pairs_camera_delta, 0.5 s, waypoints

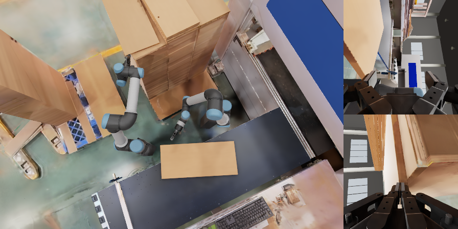R -369 -506 1655, 13 -89 45, -3 45 89, 1. L -2 239 1818, -52 84 -17, 0 -21 -98, 85. Camera 1941, 0 -20 -98

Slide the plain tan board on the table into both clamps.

R: position x=-16 y=+2 z=+2 rotation rx=+0.0 ry=+0.1 rz=+0.5 grip=-1 | L: position x=+0 y=+0 z=+0 grip=+1
